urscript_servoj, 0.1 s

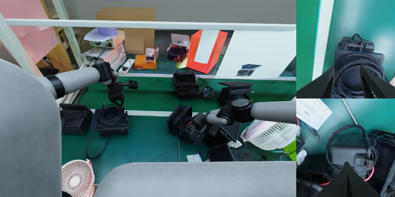R joints -51 63 -83 -107 -36 -2 -42, 392 -189 144, 11 13 -99, 65 74 17, 0. L joints -47 45 -55 -94 -4 42 -65, 529 191 207, 0 -15 -99, -98 -19 3, 39. Torso joints 720. Base. Camera 64 59 713, 70 -1 -72, -1 -100 1
servoj([-0.8895, 1.0998, -1.4495, -1.8746, -0.6230, -0.0335, -0.7411]) # right
rq_move(255) # right
servoj([-0.8206, 0.7834, -0.9594, -1.6390, -0.0747, 0.7333, -1.1282]) # left
rq_move(144) # left
set_torso([0.720])
set_base([0.000, 0.000, 0.0000])

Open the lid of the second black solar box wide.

servoj([-0.8600, 1.0720, -1.4495, -1.8404, -0.6388, -0.0276, -0.7289]) # right
servoj([-0.7259, 0.7803, -0.8806, -1.7447, 0.0915, 0.9009, -0.9776]) # left
rq_move(142) # left
set_base([0.000, 0.000, -0.0001])
